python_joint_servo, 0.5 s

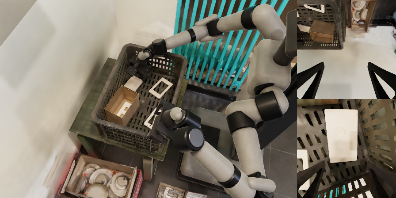R joints -37 23 -45 -88 -19 53 -57, 548 -82 607, 21 20 -96, 94 -32 14, 88. L joints 34 88 90 -120 18 -78 -92, 347 316 925, 55 -2 -84, 2 100 -1, 89. Camera 265 661 1702, 14 -49 -86, -96 -29 0
right.servo_j([-0.641, 0.395, -0.781, -1.539, -0.326, 0.928, -0.991])
right.gripper.move(0.088)
left.servo_j([0.589, 1.544, 1.568, -2.094, 0.312, -1.364, -1.612])
left.gripper.move(0.089)

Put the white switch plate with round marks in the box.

right.servo_j([-0.594, 0.355, -0.770, -1.464, -0.351, 0.877, -0.954])
